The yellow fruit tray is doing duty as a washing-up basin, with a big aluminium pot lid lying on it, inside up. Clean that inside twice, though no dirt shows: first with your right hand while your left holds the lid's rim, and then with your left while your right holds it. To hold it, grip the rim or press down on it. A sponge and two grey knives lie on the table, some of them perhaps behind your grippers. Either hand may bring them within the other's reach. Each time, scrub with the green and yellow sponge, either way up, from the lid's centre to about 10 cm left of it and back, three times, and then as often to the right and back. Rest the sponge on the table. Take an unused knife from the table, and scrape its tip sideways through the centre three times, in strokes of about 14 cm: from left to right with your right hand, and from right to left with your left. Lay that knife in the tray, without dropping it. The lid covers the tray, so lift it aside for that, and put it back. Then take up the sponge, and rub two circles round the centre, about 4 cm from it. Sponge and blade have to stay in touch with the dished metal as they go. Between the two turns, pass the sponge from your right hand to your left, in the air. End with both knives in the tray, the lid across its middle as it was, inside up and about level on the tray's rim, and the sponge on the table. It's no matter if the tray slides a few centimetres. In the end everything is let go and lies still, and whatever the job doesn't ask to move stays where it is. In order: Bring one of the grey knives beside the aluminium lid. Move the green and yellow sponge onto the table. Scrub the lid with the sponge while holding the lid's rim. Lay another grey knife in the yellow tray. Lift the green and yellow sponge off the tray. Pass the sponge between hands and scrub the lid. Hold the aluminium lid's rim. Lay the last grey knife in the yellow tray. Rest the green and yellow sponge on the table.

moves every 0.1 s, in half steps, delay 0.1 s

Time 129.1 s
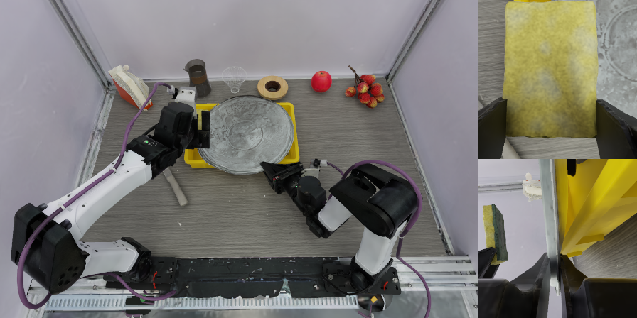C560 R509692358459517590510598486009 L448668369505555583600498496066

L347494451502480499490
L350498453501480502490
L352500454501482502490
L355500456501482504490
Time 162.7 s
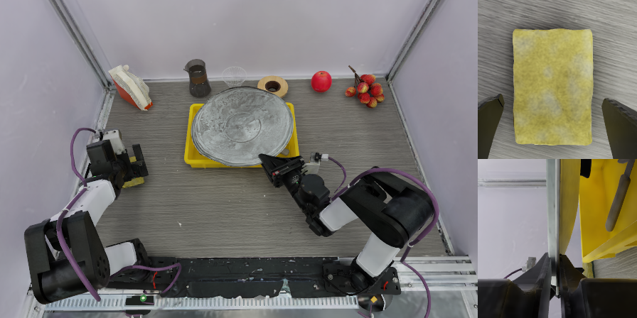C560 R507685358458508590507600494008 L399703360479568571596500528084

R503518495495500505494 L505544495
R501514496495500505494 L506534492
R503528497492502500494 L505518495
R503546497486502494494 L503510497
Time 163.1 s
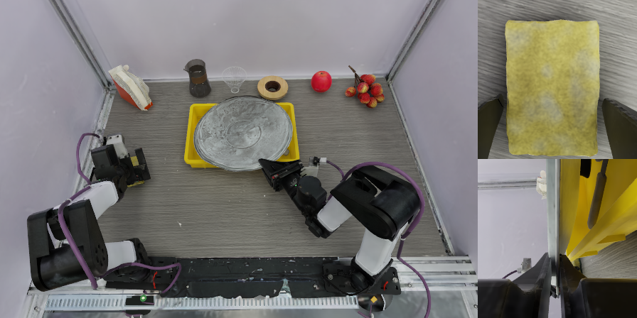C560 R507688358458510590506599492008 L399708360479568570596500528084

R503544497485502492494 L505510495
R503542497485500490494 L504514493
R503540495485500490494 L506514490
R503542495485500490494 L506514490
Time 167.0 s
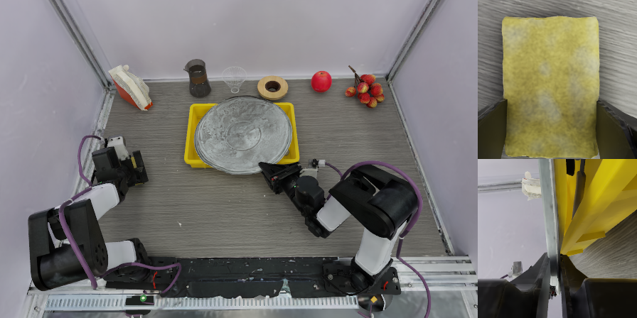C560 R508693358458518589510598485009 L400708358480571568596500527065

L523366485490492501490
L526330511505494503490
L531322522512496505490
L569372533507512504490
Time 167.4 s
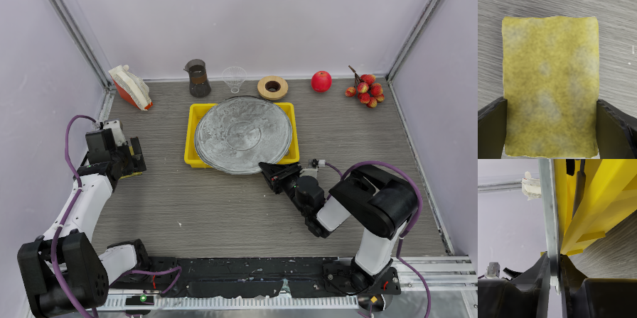C560 R508693358458518589510598485009 L405684360481570569597501525065

L601414542502526506490
L630456555502540508490
L641476566505546509490
L651482566508550506490
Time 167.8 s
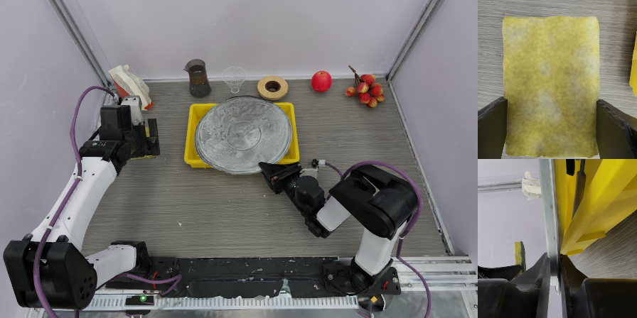C560 R508693358458518589510598485009 L426676367496571570600503503065

L661476565510556499490
L661468569515556500490
L660464574516556500490
L660466574516556500490
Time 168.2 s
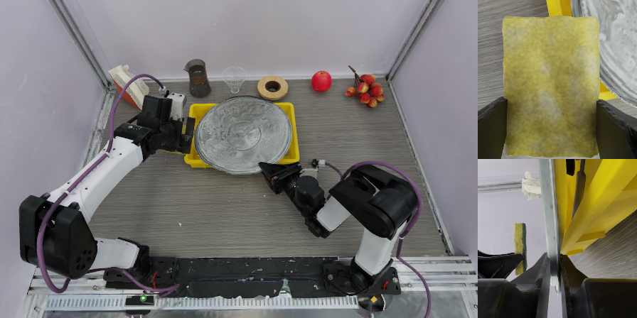C560 R508693358458518589510598485009 L453679373516575564595505470065

L661468571516556498490
L661476569516554498490
L660482567515552496490
L628508564519538493490
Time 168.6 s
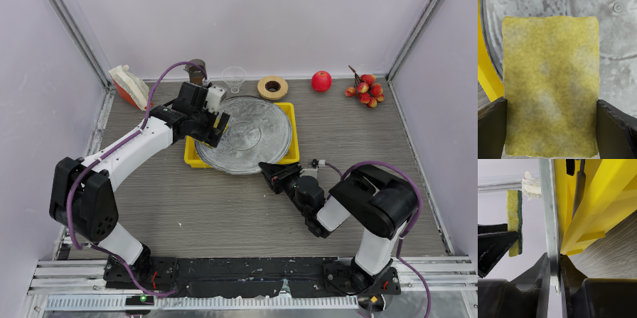C560 R508693358458518589510598485009 L473680380530576557585505448065

L593530557522526490490
L549552540520514490490
L527562530518506491490
L513560517513504494490
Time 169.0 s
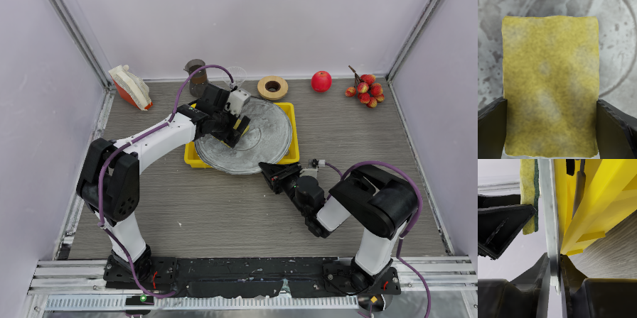C560 R508693358458518589510598485009 L483691383537576554579506439065

L510552512511502495490
L499546502502502501490
L485562483492500508490
L475576472483500515490
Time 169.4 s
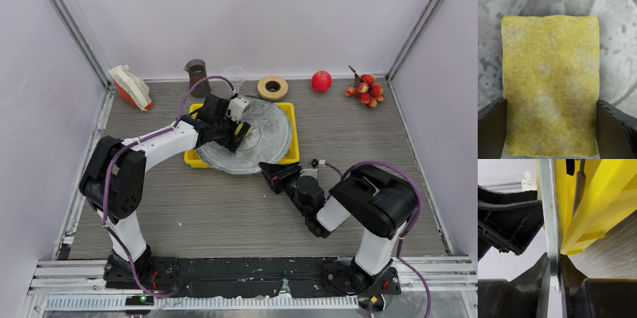C560 R508693358458518589510598485009 L484694384538573556579506439066

L470588461478500517490
L471586462478500517490
L471584462480500516490
L471584462478500517490
L471584462478500517490
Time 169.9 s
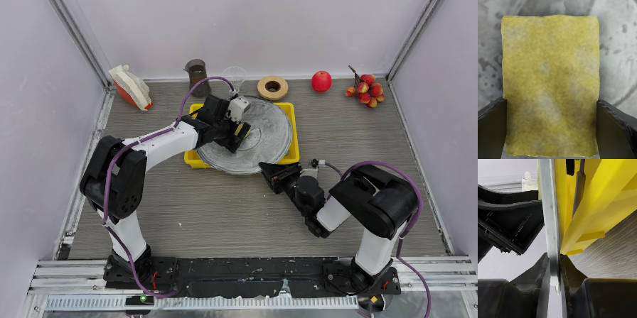C560 R508693358458518589510598485009 L484695384539573556579506439065

L471584462478500519490
L471584462478500519490
L471584462478500519490
L471584462478500519490
R508498508502506499492 L468548459482490511490
R516496514504512499492 L465512458487480504490
R507494509502506501492 L492508436482484495490
R496494501502498501492 L520506415475490486490
R491494496502496501492 L558502434481496478490
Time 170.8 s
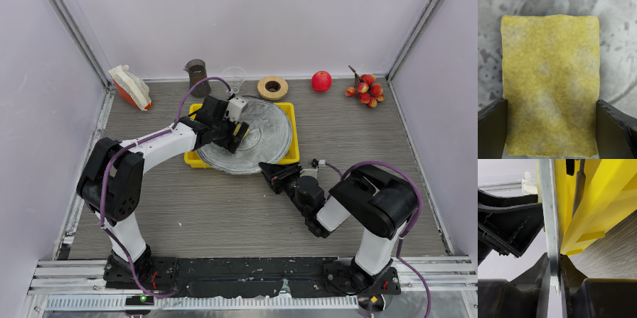C560 R508693358458518589510598485009 L484694380538573557583500444064

R486494494502492501492 L591496456490500472490
R485496492502492501492 L601490484500502469490
R485498490502492501492 L607482505507502467490
R485498490500490500492 L597484535514500469490
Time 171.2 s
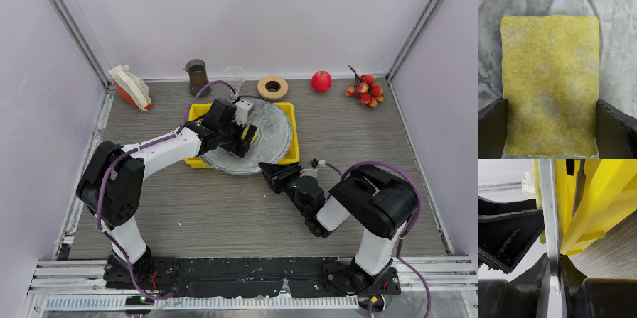C560 R508693358458518589510598485009 L495693378545569557582493444065

R484500488500490500492 L585484557520496474490
R489502489500492500492 L547488585527492484490
R491504490499494498492 L513494604532490495490
R496506493499496498492 L480498607533488505490
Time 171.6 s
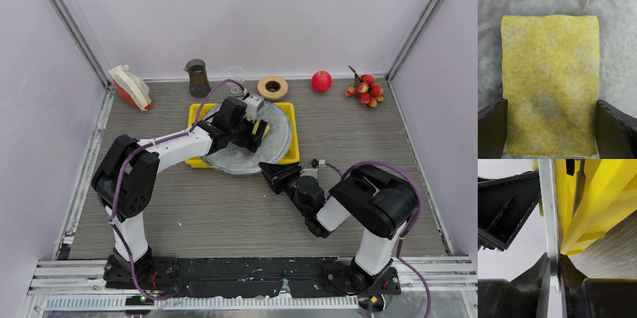C560 R508693358458518589510598485009 L502693385549563561582491444065

R501506498499500498492 L455504606531488514490
R506506500499504498492 L427508595527486523490
R512506505499506498492 L411510581523488529490
R515506508499508498492 L388522544510488537490
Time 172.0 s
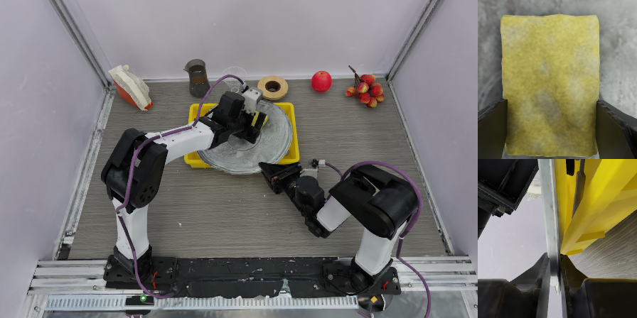C560 R508693358458518589510598485009 L498694396546559567583498444065

R517504510501510498492 L370532511499490542490
R515504510501510498492 L371536478489490543490
R518502512501512498492 L371538449481492543490
R516500512502510499492 L392538420473494537490
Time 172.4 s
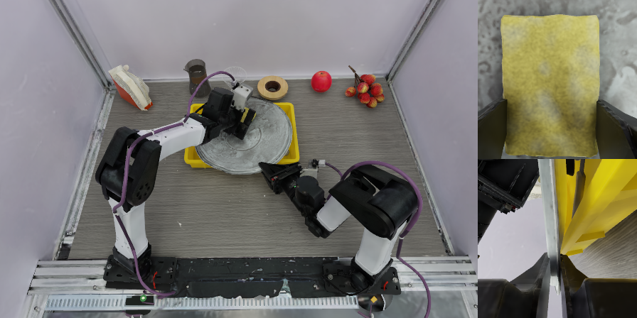C560 R508693358458518589510598485009 L486694398538563568584507446065

R516498512502510499492 L419534402468496528490
R511496509502508499492 L464526387466502514490
R506496507502506501492 L497520378465502501490
R501496504502502501492 L527516382466504491490
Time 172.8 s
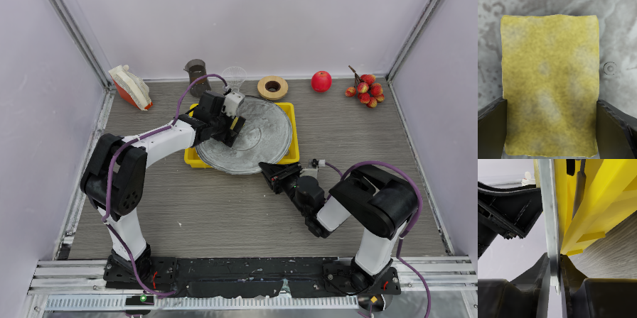C560 R508693358458518589510598485009 L479694388533571562584508446065

R494494502502498501492 L553512385467506484490
R491494496502496501492 L581504419477506475490
R486496494501492502492 L600498449487504468490
R485496492501492502492 L607490480497504468490
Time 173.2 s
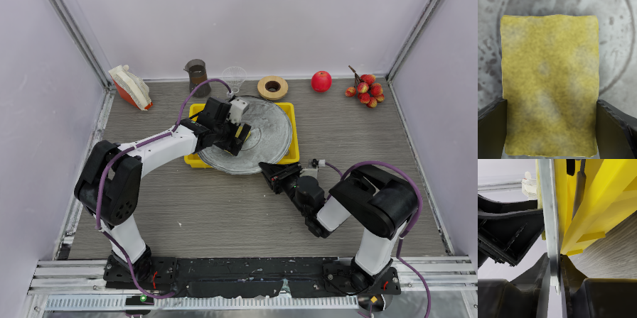C560 R508693358458518589510598485009 L487693379539573557583498445065

R485498490501492502492 L613482504507504465490
R485500490501490502492 L601484534514502467490
R484502488500490500492 L586484555519498472490
R487504489498492501492 L546488583527494484490
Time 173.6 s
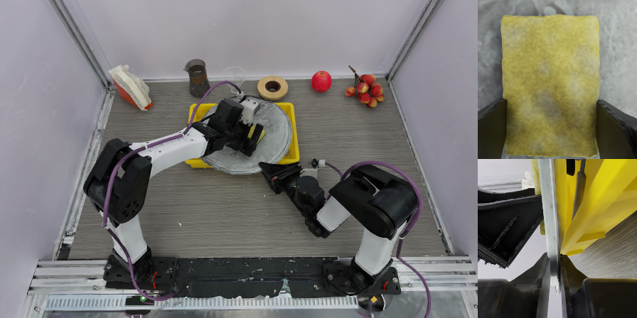C560 R508693358458518589510598485009 L498693380547567558582491444065

R491506490498494501492 L515492604532490495490
R496506493498496499492 L482498607533488505490
R501508498498500499492 L457504606531488514490
R504508501499504498492 L426508593527486522490
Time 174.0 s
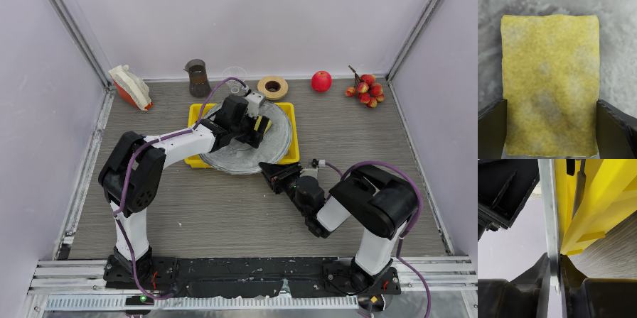C560 R508693358458518589510598485009 L501694391548560564582495444064

R510508506499506498492 L408512580522488527490
R515506508499508498492 L386522544510488537490
R517504510499510498492 L370532511499490542490
R515504510499510498492 L375536477489492543490
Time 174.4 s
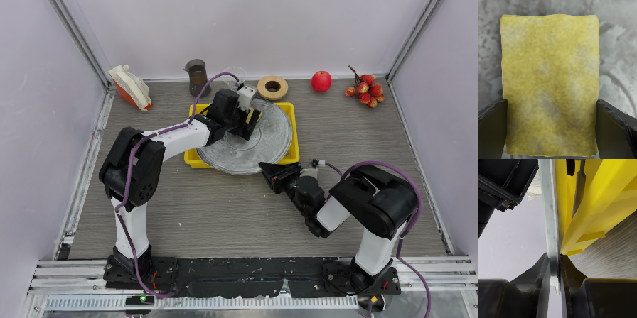C560 R508693358458518589510598485009 L492694399542559569584503445065

R516502512500512500492 L375538448481492543490
R516500512502512499492 L394538420473494537490
R514498513502510499492 L418534400468496528490
R509498510502508499492 L464526387466502514490
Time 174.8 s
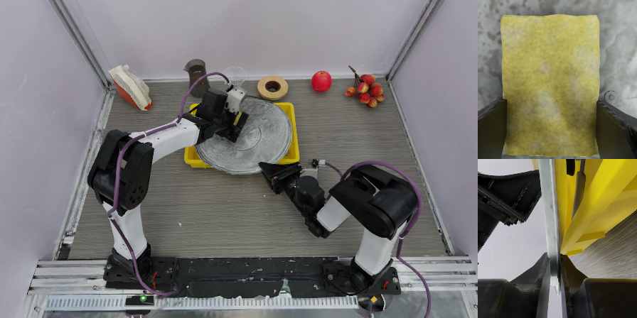C560 R508693358458518589510598485009 L481694393534567565584510446065

R504496507502506501492 L499520378463504502490
R499496504502502501492 L528516384467504493490
R494496502501500502492 L554512387468508484490
R494496502501498502492 L560510410476508482490
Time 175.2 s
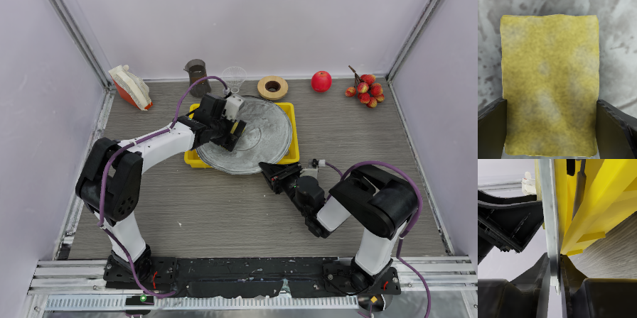C560 R508693358458518589510598485009 L482693382535573559583504445065

R491496498 L558508434483508482490
R496498499 L518532445481502497490
R500502500500500500492 L483556447476496511490
L478554450477498513490
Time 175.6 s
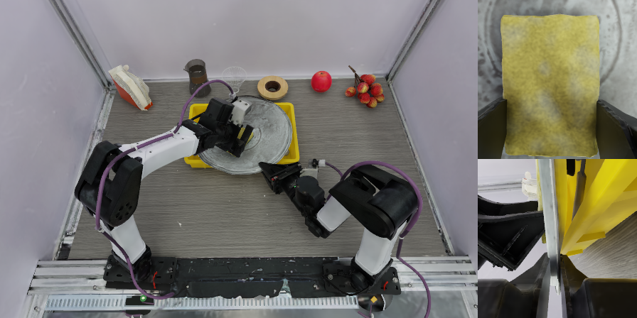C560 R508693358458518589510598485009 L486693378539573556583499444065

L478552452479498512490
L479550454480500512490
L481550455480500512490
L481548455480500512490
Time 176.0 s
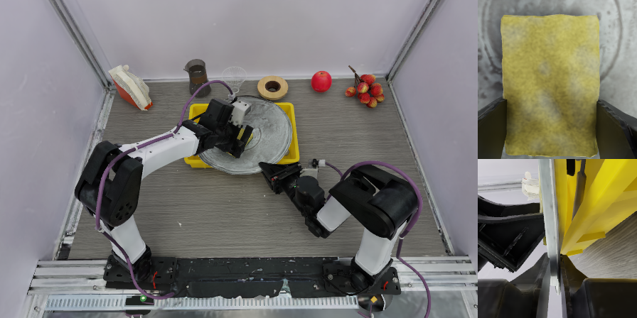C560 R508693358458518589510598485009 L486694377539574555583498445065

L481548455480500512490
L482546459482500511490
L482546459482500511490
L493470490501504502490
L501392518517508495490
L487344514515506496490
L474302511515502496490
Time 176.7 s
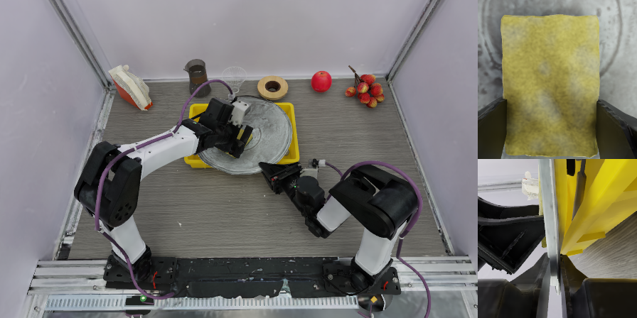C560 R508692358458518589510598485009 L485691376537576553583499444065

L423310515523482494490
L369346516526460495490
L327402513526448495490
L318440516528444494490
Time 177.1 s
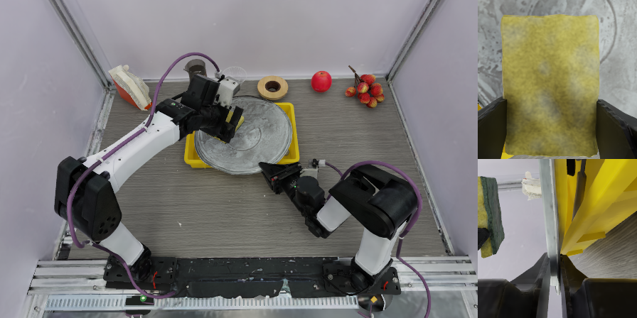C560 R508692358458517589510598486009 L472668377533571562588500453065

L321464513526444495490
L327466513528446494490
L335452519533450493490
L338444523538456494490
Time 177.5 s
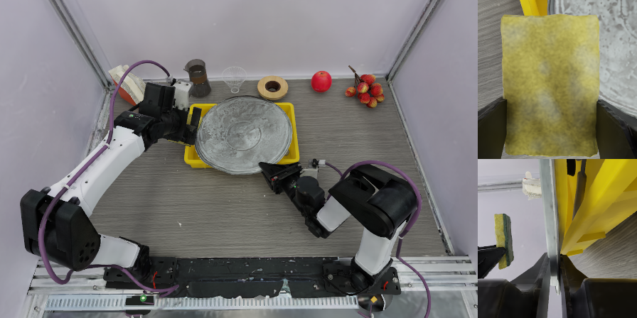C560 R508692358458517589510598486009 L443671374513572568598502479065

L358462534542462494490
L377482543546468495490
L426530546539482497490
L460558551535490499490
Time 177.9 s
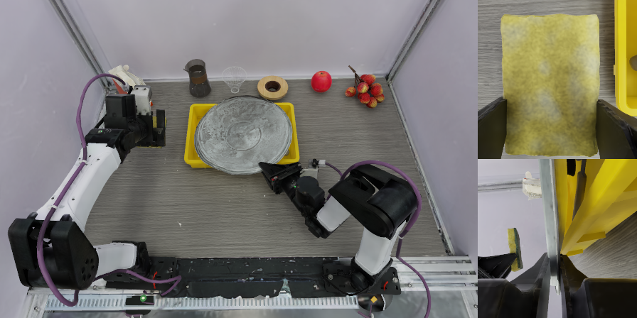C560 R508692358458517589510598486009 L420680373498568573600502501065

L487566551534498501490
L496570553532500502490
L502560545527502501490
L505548540525502499490
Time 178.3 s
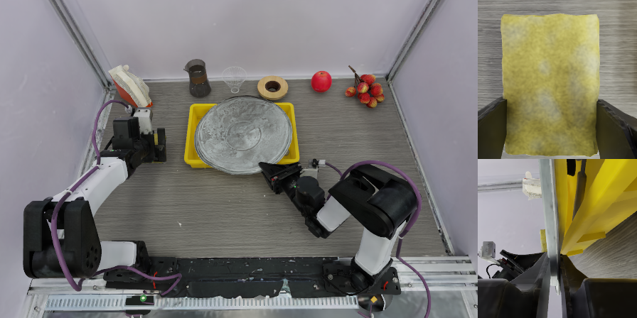C560 R508692358458517589510598486009 L420701371498571570600501502065

L506530536522504498490
L509524533520504498490
L511512530518504497490
L510504528516504498490
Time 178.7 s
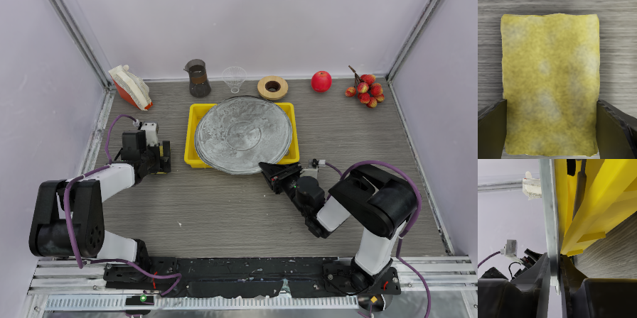C560 R508692358458517589510598486009 L420709370499572570600500501065

L508500523512502499490
L507498517510502499490
L508496512508502500520
L508496512508502500520
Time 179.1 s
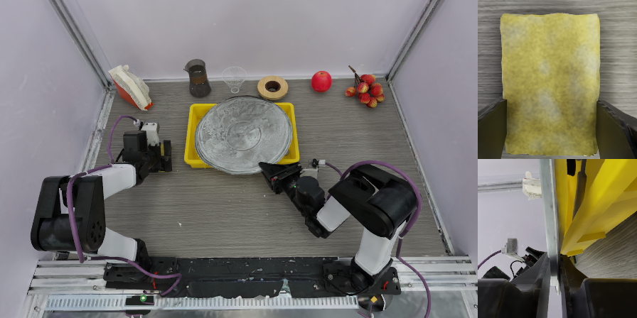C560 R508692358458517589510598486009 L421710371499571571600500501066

L508496512508502500519
L504494513510500499500
L499484517512500499500
L499486517510500499500
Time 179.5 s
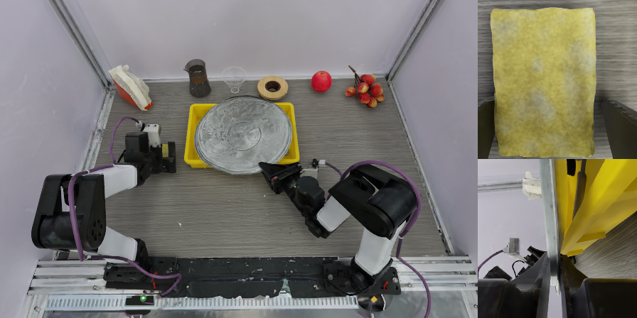C560 R508692358458517589510598486009 L422711371500570571600500499084

L500486515508500500500
L499486513508500500500
L499490511
L498492507
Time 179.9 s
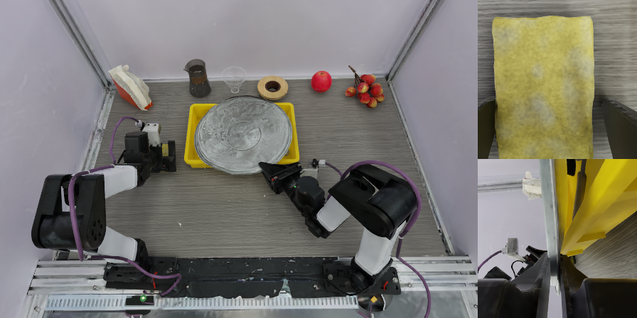C560 R508692358458517589510598486009 L422710373501568573600500499084

L499494502
hold
hold
hold
R501500502500500500540 L499486488492500500500
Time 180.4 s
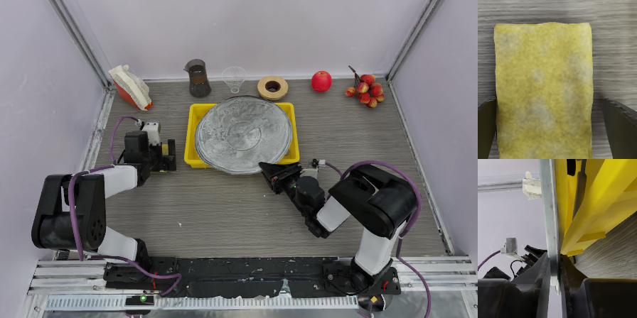C560 R508692358458517589510598486009 L422709373501568574600500499084

R501500502500500500540 L499474475486500502500
R499496502501500502540 L499438475485500500500
R497470505507502510531 L500400485490500501500
R496460507510502514527 L505370496498504501500
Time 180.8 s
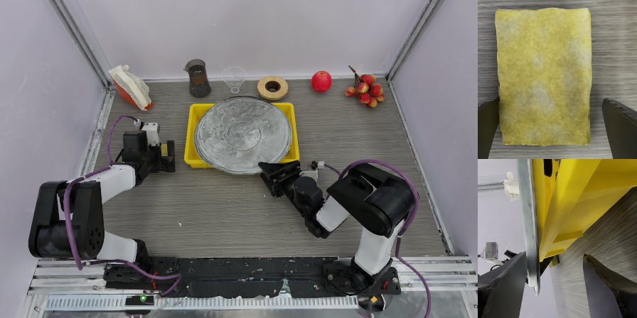C560 R508698357459524588516597480068 L422700371501569572600500499084

R496460507510502514516 L512364497501510498500
R501470489503492510500 L541372474510534493500
R508482471493484504500 L567378456518556491500
R526490445481476499500 L588392436526572489500
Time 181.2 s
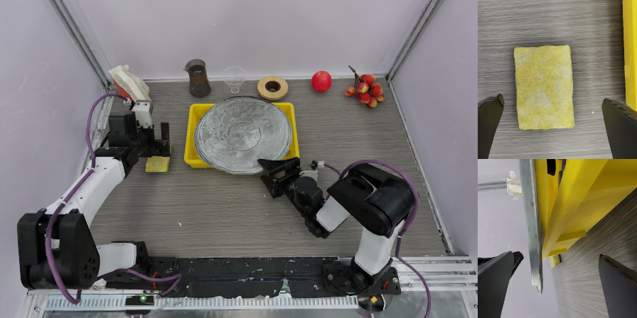C560 R508696355456523587515597482076 L426681371510563577599497489084

R545502429473472493500 L597398431530578488500
R551508432471470487509 L595410430532578487500
R548516435472470483509 L590424427528576488500
R538518442477466475507 L568448437521560492500
